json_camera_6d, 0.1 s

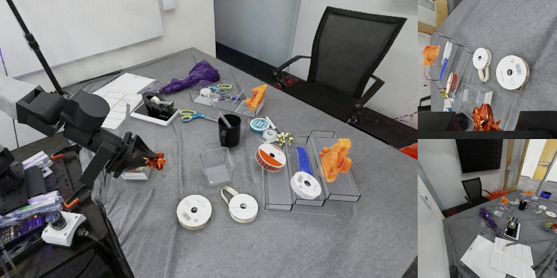R -150 51 608, 78 51 36, -60 76 24, 21. Camera 623, -6 -74 -67
{"arm": {"position": [-0.150, 0.051, 0.608], "rotation": [0.151, 0.404, -0.902, -0.605, 0.760, 0.239], "gripper": 0.021}}

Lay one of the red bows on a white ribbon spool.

{"arm": {"position": [-0.119, 0.078, 0.600], "rotation": [0.005, 0.561, -0.828, -0.562, 0.686, 0.461], "gripper": 0.016}}
